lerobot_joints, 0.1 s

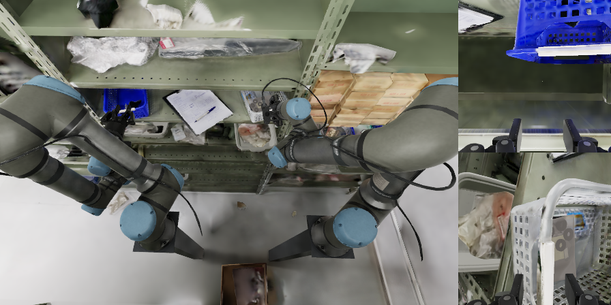R joints -47 -103 -132 -1 73 -69, 547 -130 603, 60 18 -78, 75 22 63, 44. L joints -22 -126 -148 80 23 193, 483 532 685, 99 2 -12, -2 100 0, 44. Camera -138 45 1442, 48 2 -88, 3 -100 -1
{"right_j1.pos": -47.2, "right_j2.pos": -103.0, "right_j3.pos": -131.6, "right_j4.pos": -1.0, "right_j5.pos": 73.1, "right_j6.pos": -68.7, "right_grip.pos": 51, "left_j1.pos": -22.2, "left_j2.pos": -126.1, "left_j3.pos": -147.9, "left_j4.pos": 79.8, "left_j5.pos": 23.1, "left_j6.pos": 193.0, "left_grip.pos": 50}

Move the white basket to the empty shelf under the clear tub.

{"right_j1.pos": -47.4, "right_j2.pos": -103.8, "right_j3.pos": -131.1, "right_j4.pos": -0.5, "right_j5.pos": 73.3, "right_j6.pos": -69.0, "right_grip.pos": 50, "left_j1.pos": -22.2, "left_j2.pos": -126.1, "left_j3.pos": -147.9, "left_j4.pos": 79.8, "left_j5.pos": 23.1, "left_j6.pos": 193.0, "left_grip.pos": 50}
